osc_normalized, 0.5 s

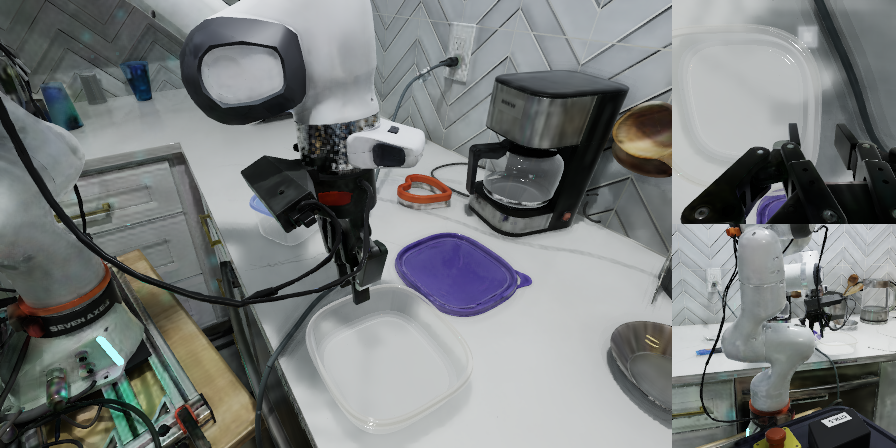R 279 -361 63, -2 -16 -99, 27 95 -16, 36. Camera 39 -600 398, 55 61 -57, 74 -67 -2

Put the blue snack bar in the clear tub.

[0.177, 0.376, 0.145, 0.035, -0.041, -0.444, -0.06]
